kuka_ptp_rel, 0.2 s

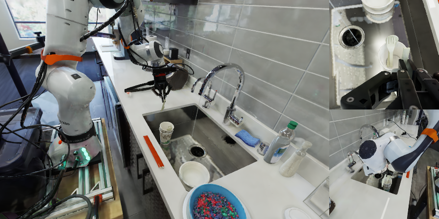R joints 31 18 3 -124 -33 115 -29, 446 161 285, -2 -58 -81, -99 11 -5, 8. Camera 105 -601 774, 35 76 -55, 92 -39 5

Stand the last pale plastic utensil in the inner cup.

PTP_REL {A1 -0.05, A2 0.21, A3 -0.91, A4 -1.54, A5 -3.99, A6 -1.37, A7 -1.18}
GRIP(0.0)
